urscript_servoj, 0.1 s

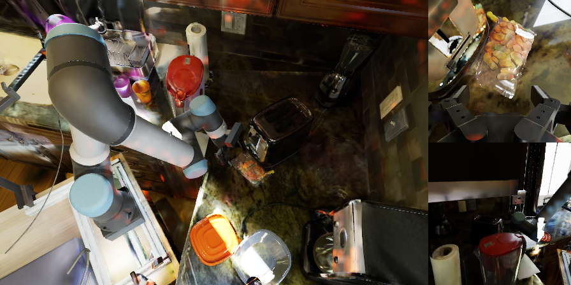R joints -192 -70 134 -174 -110 42, 494 -54 48, 25 -40 -88, -85 -53 0, 85. Camera 195 -385 962, 25 41 -88, 85 -53 0
servoj([-3.3510, -1.2292, 2.3323, -3.0329, -1.9218, 0.7415])
rq_move(1)

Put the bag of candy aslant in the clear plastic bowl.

servoj([-3.3594, -1.1549, 2.3285, -3.1025, -1.9218, 0.7428])
rq_move(0)
